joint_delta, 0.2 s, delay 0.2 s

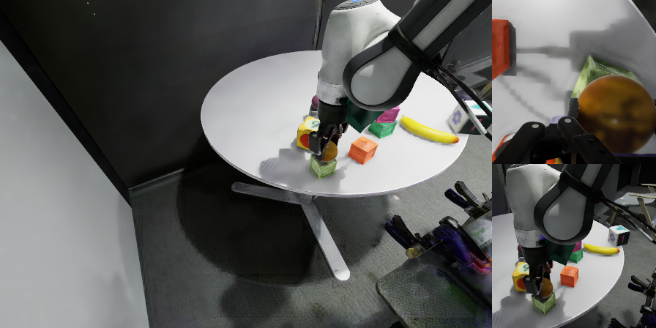R joints 9 23 10 -131 -9 153 11, 497 175 82, -1 -1 -100, -26 97 -1, 61. Camera 142 540 540, 66 -24 -71, -42 -90 -9

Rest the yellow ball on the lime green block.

R501509499502495508504460
